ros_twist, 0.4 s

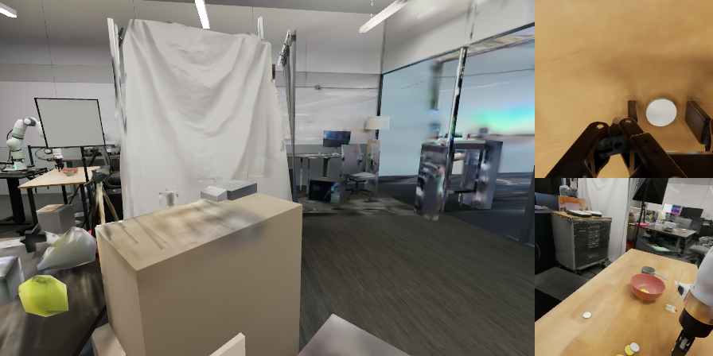R 421 94 12, 0 0 -100, -1 100 0, 46. Camera 2899 -3476 615, 7 98 -20, 100 -7 0

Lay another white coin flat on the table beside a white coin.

twist: {linear: {x: 0.002, y: -0.004, z: 0.001}, angular: {x: -0.01, y: -0.01, z: 0.00}}
gripper: {position: 0.000}
